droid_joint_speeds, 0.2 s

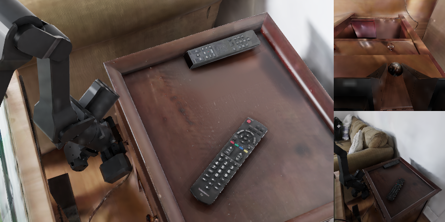R joints 25 131 28 40 8 -160, 287 108 159, 46 7 -88, -6 100 4, 22. Camera 236 -339 1013, 18 50 -85, 94 -34 0

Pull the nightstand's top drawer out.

[0.02, -0.19, 0.05, -0.58, -0.07, 0.08, 1.00]
